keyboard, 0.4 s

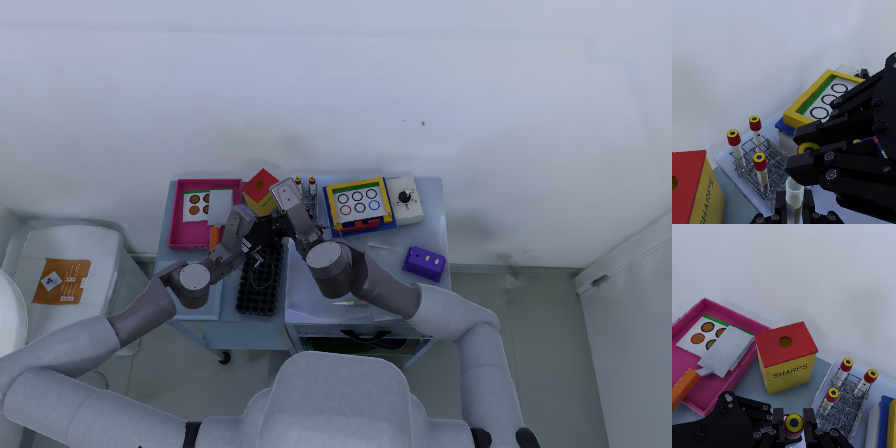R -116 946 445, -43 57 70, 86 1 52, 14. L -123 1010 452, 65 34 68, 72 1 -69, 11. Camera 1134, 0 92 40, 100 0 0

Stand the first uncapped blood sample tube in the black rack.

R> d16 f43 s10 q6 x14 L> a23 f11 s19 q8 x11
